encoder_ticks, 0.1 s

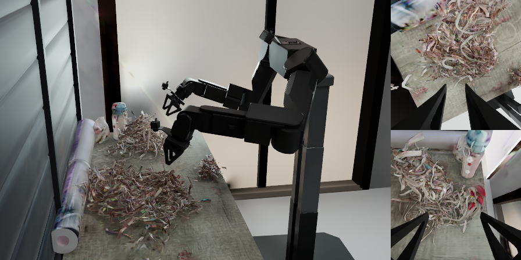R joints -12 30 -12 -90 -33 17 66, 477 -411 153, 68 8 -73, 12 -99 0, 99. L joints 51 -58 -51 87 71 -2 -72, 500 360 226, 34 -16 -93, -40 -92 1, 35. Camera 572 1780 848, -10 -93 -34, -99 11 0
1909,2394,1915,1022,1669,2239,2794,99,2631,1383,1472,3043,2861,2028,1228,35

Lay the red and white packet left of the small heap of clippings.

1869,2431,1926,1129,1653,2292,2772,99,2631,1380,1472,3043,2860,2029,1230,36
